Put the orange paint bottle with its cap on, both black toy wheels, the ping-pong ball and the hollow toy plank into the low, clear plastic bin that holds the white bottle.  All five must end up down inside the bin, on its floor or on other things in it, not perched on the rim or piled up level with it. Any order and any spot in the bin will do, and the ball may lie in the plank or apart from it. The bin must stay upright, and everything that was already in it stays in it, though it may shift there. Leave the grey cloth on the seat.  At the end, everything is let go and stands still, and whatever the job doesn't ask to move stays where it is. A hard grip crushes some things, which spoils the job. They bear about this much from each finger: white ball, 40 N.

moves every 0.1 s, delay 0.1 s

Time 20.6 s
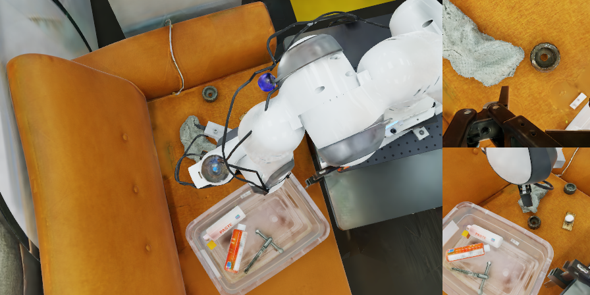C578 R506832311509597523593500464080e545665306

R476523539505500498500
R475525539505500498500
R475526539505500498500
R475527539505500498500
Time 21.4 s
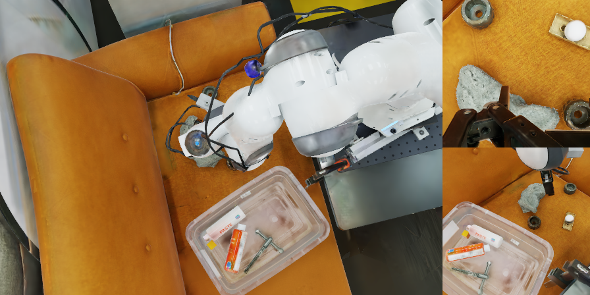C578 R501838338516593533590500456080e539674312

R475531540504499498500e484539519
R475532540503499498500
R475532540502499498500
R475533540502499499500
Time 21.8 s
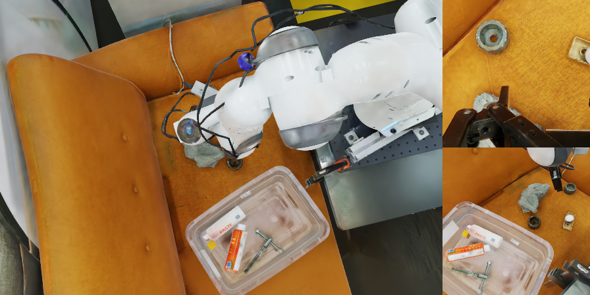C578 R498843352519591538589500454080e535681317

R476532537
R477531532500496500500
R479529525499496500500
R481524514499496500500
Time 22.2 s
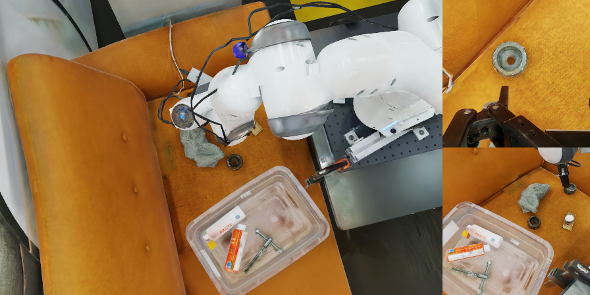C578 R495848364521590539588500452080e533687323

R482522511499496500500
R483521509499495500500
R484520509499495500500
R485519508499496500500
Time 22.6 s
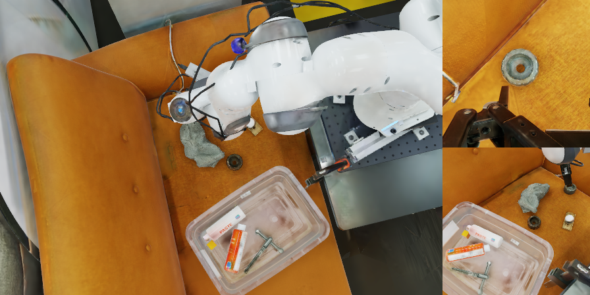C578 R493850369521590539588500452080e532690326

R486519508499496500500
R486519507499496500500
R486518507499496500500
R486518507498496500500
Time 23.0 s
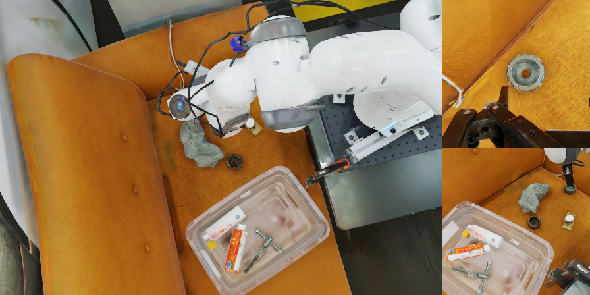C578 R492852372521589540588501452080e531692328

R487517504498496500500
R487516502498496500500
R488515499498496500500
R488515497499496500500
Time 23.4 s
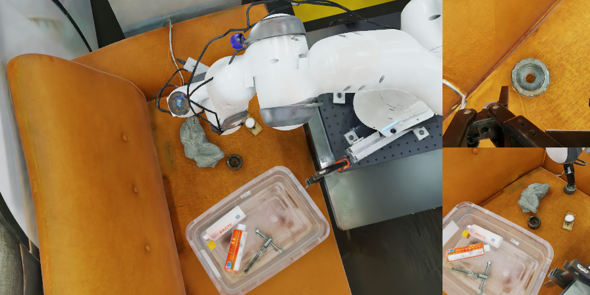C578 R492852374521590539588500452080e531693329

R489514496499496500500
R489514496499496500500
R490513496499497500500
R491509496
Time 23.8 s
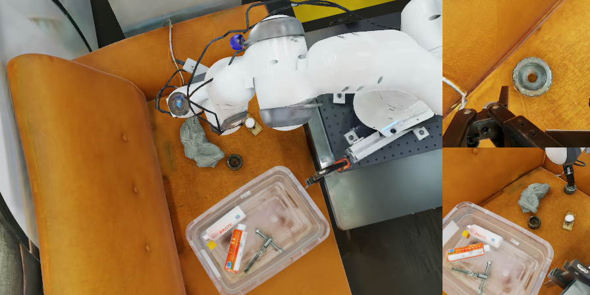C578 R491854374520589540589500454080e531695329

R492505496
R495501497
R498499498
R500498499
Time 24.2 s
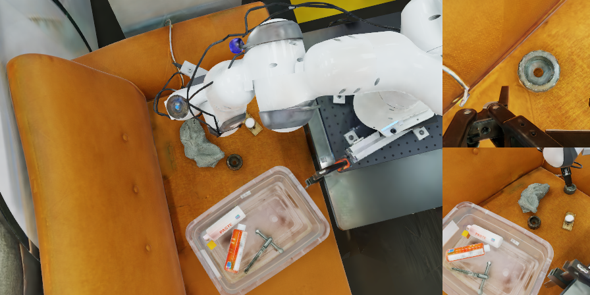C578 R489857373519590540590500456080e531698329

R502498499
R502498499
R502498499
R502498499
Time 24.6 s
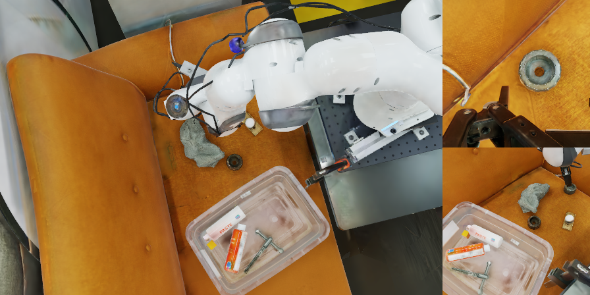C578 R489857373519590540590500456080e531698329

R502498499
R501498499
R501497499
R501497499
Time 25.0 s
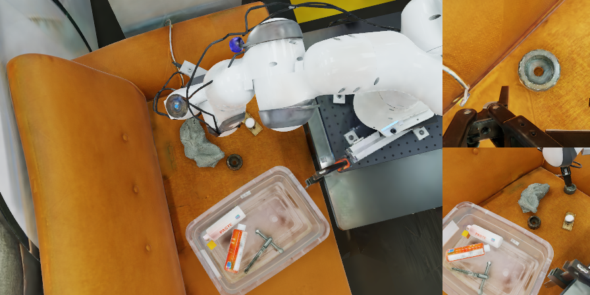C578 R489857373520590539589500455080e531698330

R501497499
R502498499
R502498500
R502498500
R502499500
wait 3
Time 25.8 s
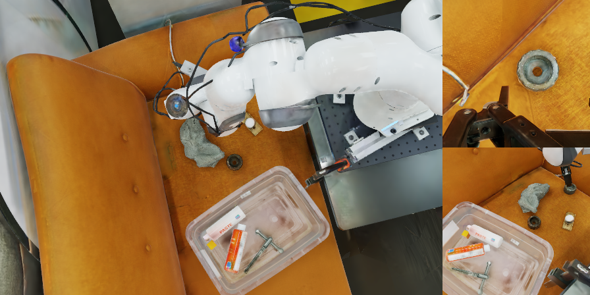C578 R489856373520590539589500455080e531698330

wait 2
R500507504
R501514508
R503526514
R505538519
R504548521
R502554522
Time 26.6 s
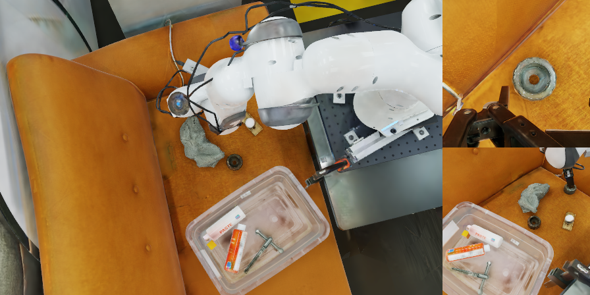C578 R492859376522589539589498454080e531700331

R497548516499498503500
R494539511499498503500
R491527506499498503500
R490519503500498503500
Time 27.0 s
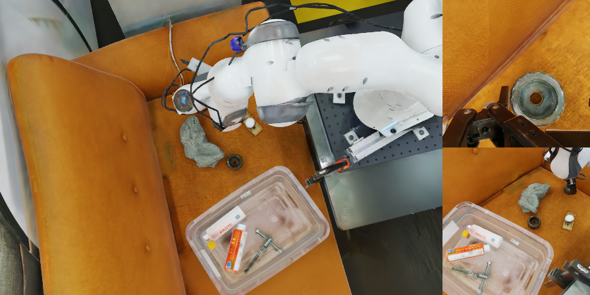C578 R495869381522589539589498454080e531709335

R490514501500498503500
R491513501
R493512501e502512507
R494511501e502511508
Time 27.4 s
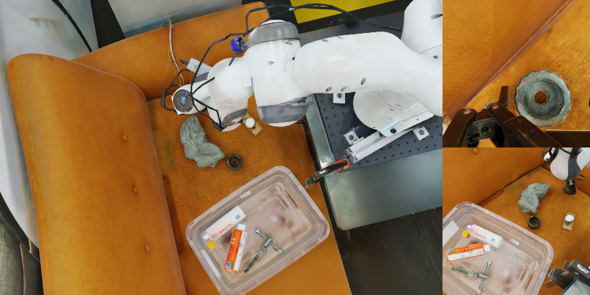C578 R494870381521590539589498455080e531711336

R495511501500499502460
R496508502500500502460
R496505502501501502460
R497504502501501502460
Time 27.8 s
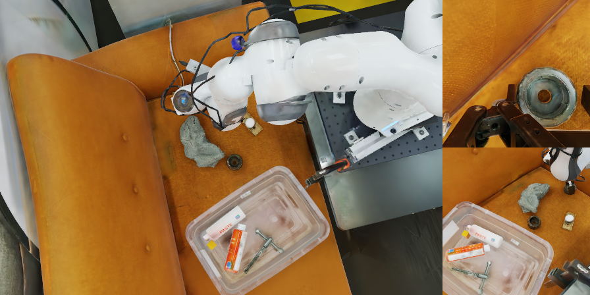C578 R493872381521590538590498456064e532712337

R498501500501501501460
R499502500501501501460
R500501500501501501460
hold
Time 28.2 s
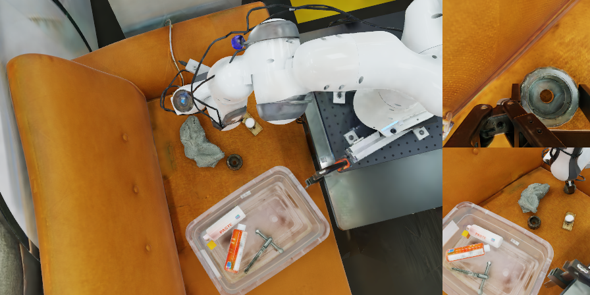C578 R492872381520590538590499456061e532713337

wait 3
R498491496
R496481491
R494460480
R495441472
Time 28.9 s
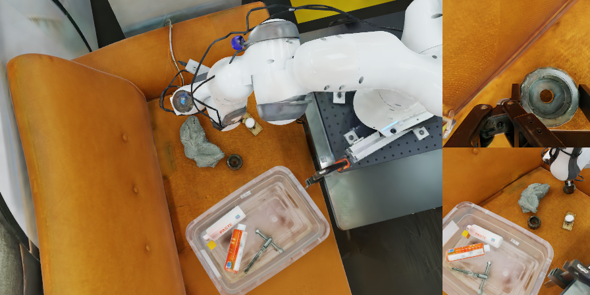C578 R491872380519590538590500455061e531711336

R501425464
R507436472
R515432470
R522431469501501497490
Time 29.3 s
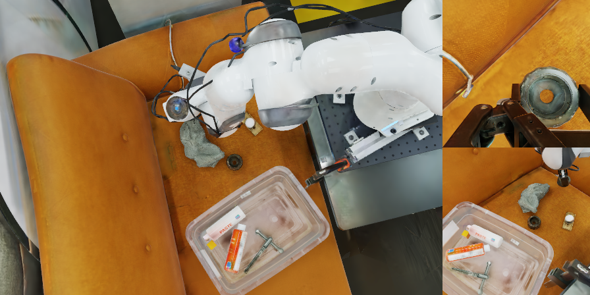C578 R486858370517591538590502456061e531699330

R526427464501501497490
R524440473501501497490
R527440471501501496490e516437483
R529440470502501497490
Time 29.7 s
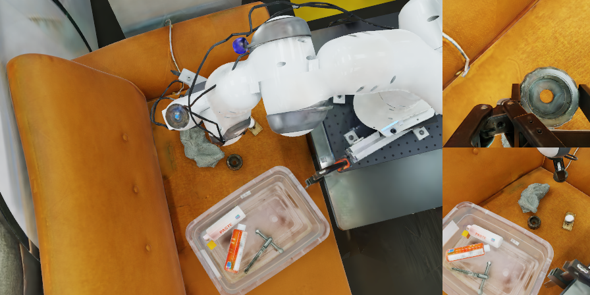C578 R488844360517591538590502456061e533684323

R532440466502501497490
R534439461501501497490
R536440459501503497490
R537443459501505497490
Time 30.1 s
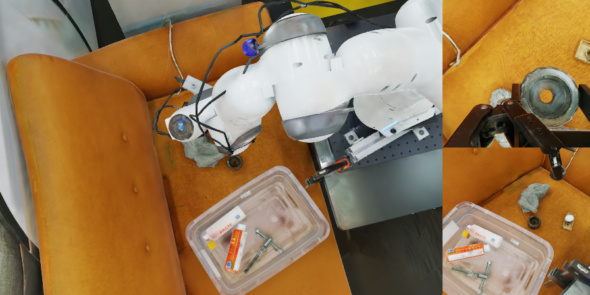C578 R493831349518591538590501456061e538671318

R538448460501506498490
R539452461500507498490
R540457462500508498490
R540461463500509498490
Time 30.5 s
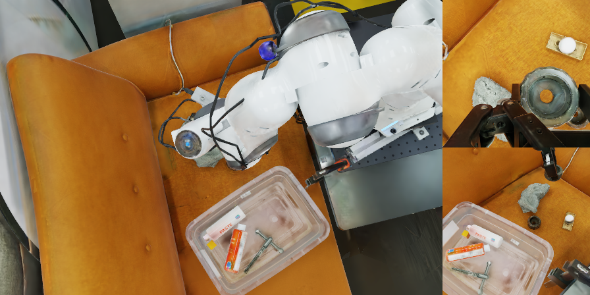C578 R500820337519590538588502452061e545660313

R532468474500507498490
R532471474500508498490
R533472472500508498490
R528477479500507498490
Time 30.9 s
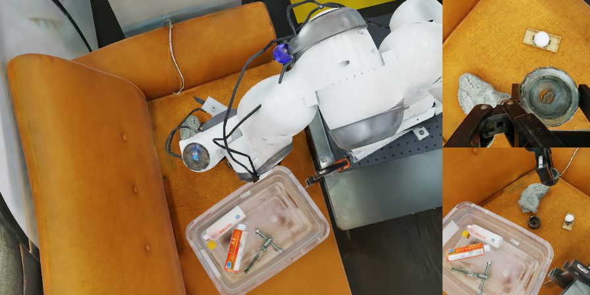C578 R508814327522590537584501446061e550653310

R530477475500507498490
R533477471500508498490
R537479467500509498490
R539480464500509499490
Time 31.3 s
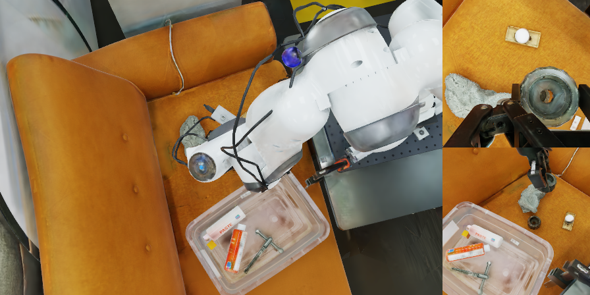C578 R514811319525590535580501441061e554650308

R540483463500509499490
R540485464500509499490e517483498
R540489466500509498490e514487497
R539493468500509498490
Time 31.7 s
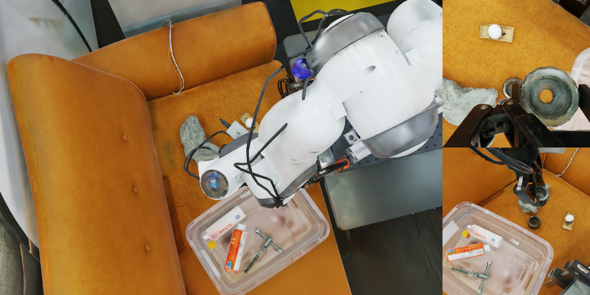C578 R523810307527591533575501434061e557647305

R538498470500509498490
R537502470501509499490
R535509471501508499490
R533516472501507499490
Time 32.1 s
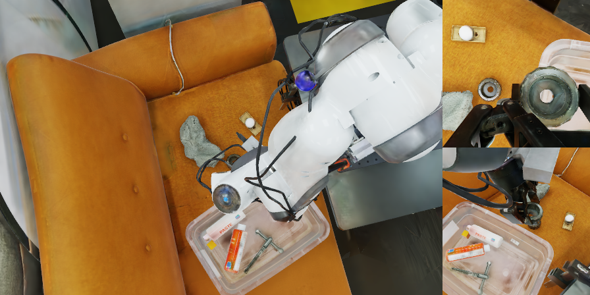C578 R533812297531590530570500428061e559648303

R531524474501506499490
R528529476501506500490
R523535477500505500490
R520538478500503500490
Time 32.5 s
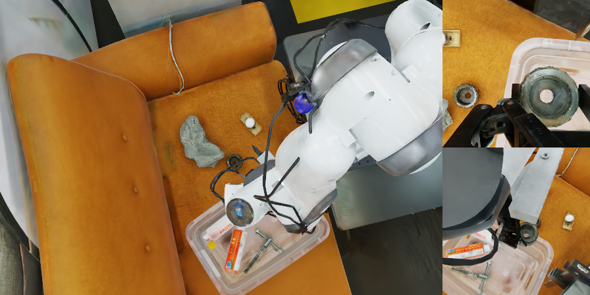C578 R542818289533590528566500425061e559652298

R517541480
R515543481
R513545483
R511546485
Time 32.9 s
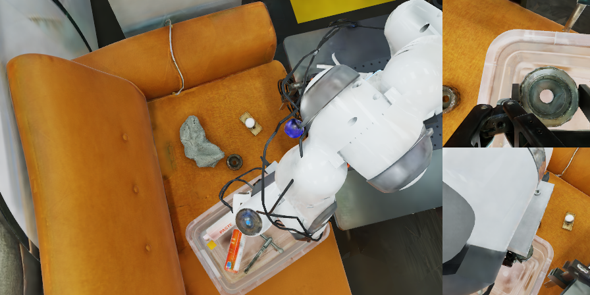C578 R548830283533590528565499424061e557662292

R509547487
R508548488
R506549490
R505550491
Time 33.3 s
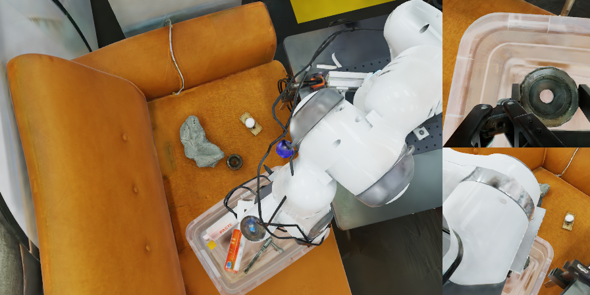C578 R551843280533590528565499424061e555674288

R503536493
R502534494
R501530494
R500529495
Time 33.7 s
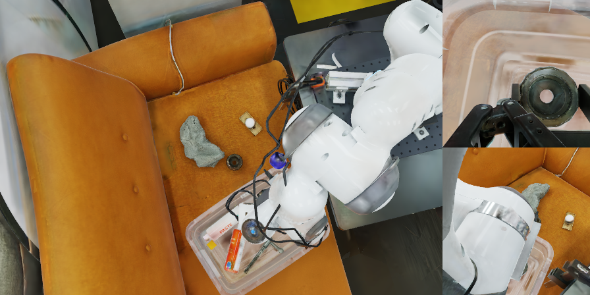C578 R553855279534590528564499424061e553685285

R501521496
R501519497
R501516497
R500515497
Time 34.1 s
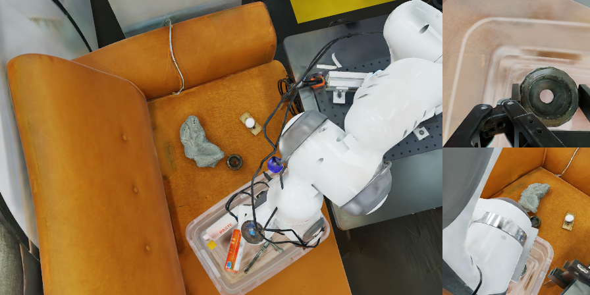C578 R553861278534590527564499423061e553692284

R501513497
R501512498
R501511498
R501511499
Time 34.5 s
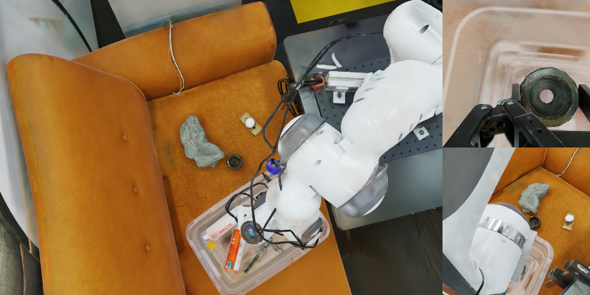C578 R552865278534590527564499423061e553695284

R501510499
R502507499
R502504499
R501502499
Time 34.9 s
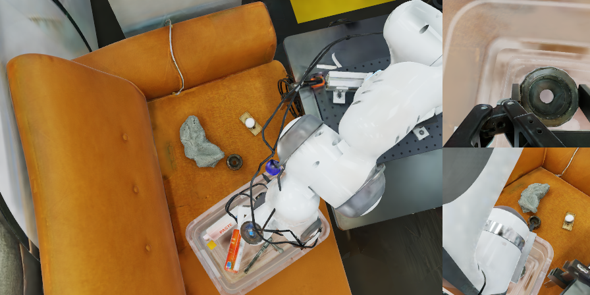C578 R552868278534590527564499423061e553698284

hold
hold
hold
hold
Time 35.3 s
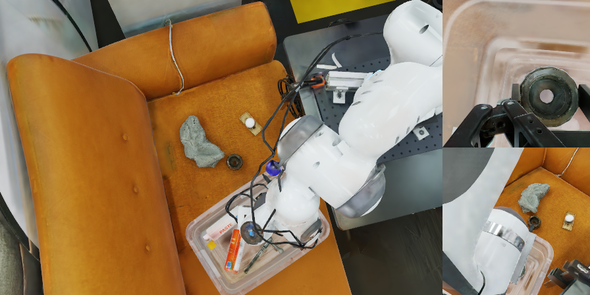C578 R553868277534590527564499423061e553698284

hold
R500500502
R500500503
R500500503
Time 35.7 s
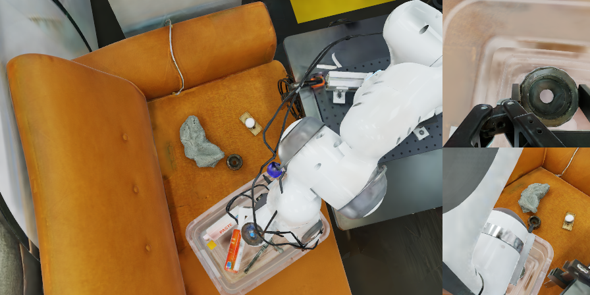C578 R553868277533590527564499423061e554698283

R500500503501500500515
R500500503501500500515
R500499503501500500515
R499498502501500500510
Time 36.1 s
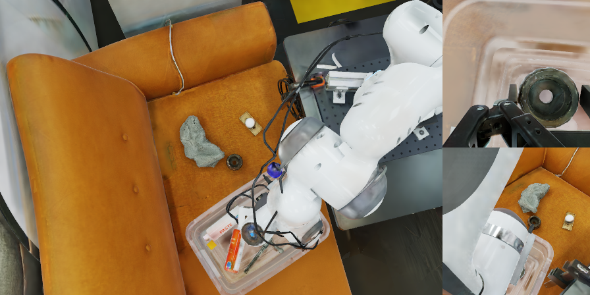C578 R553868277533590527564500423070e554698283

R495487498
R491476493
R483456488
R476436485
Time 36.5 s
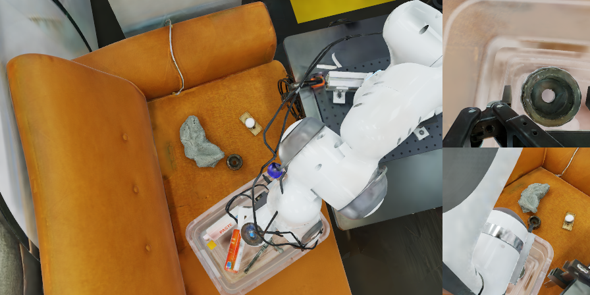C578 R552867277533590528564500423075e554697283

R471421485500501500500
R470412489500502500500
R482430497500502499505
R482432503499505500505
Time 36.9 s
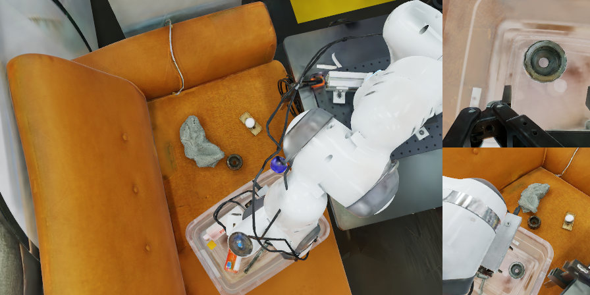C578 R542851270532591528563501423076e554685284

R480433507498507500500
R472433515497509501500
R466431520497511502500
R466440527497511502500
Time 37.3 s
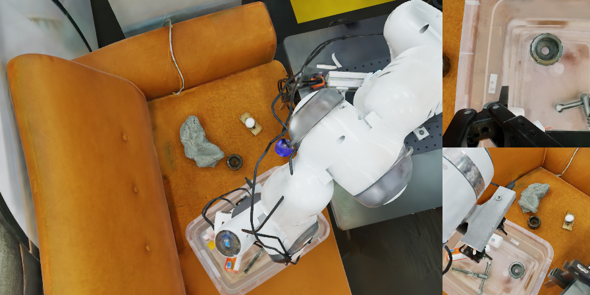C578 R533835270532592524558501418080e554671289

R470451533497510502500
R483466527497506501500
R487479530497505501500
R487487532497505501500
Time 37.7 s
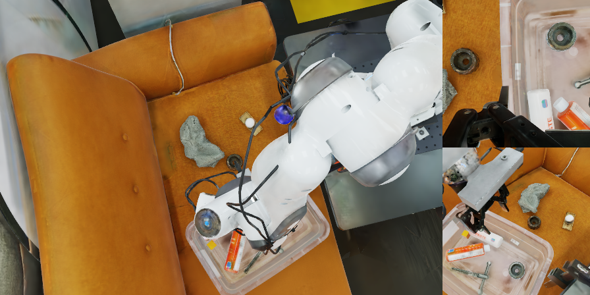C578 R522824277531593519548502412080e553662297

R484495537496506502500
R481501541496506503500
R482507542495506504500
R484513541495506504500
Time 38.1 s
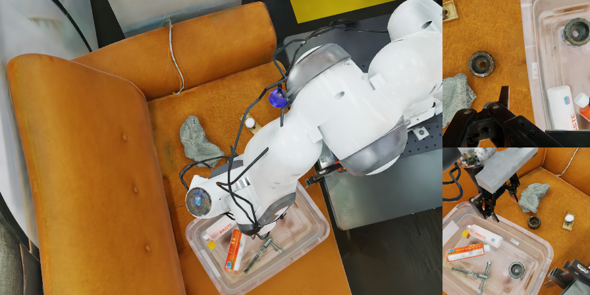C578 R516824287531594516541502409080e550661301

R487520539496506504500
R489525537496506504500
R490529535497505503500
R491532533497504503500
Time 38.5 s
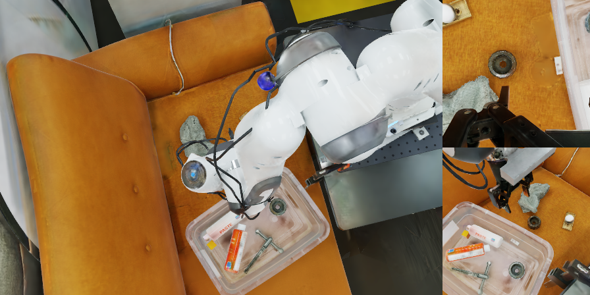C578 R512830299529595512533502406080e545665307

R491534531497504503500
R491537528496503504500
R492527518496501503500
R494527514497500502500
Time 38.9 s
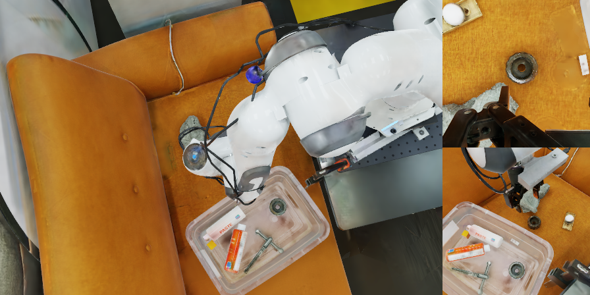C578 R511839309528596510527502404080e540672311

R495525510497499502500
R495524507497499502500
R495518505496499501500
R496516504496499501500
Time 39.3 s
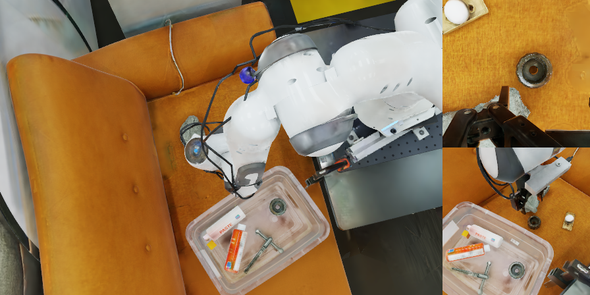C578 R511847313527596510526503403080e538678312

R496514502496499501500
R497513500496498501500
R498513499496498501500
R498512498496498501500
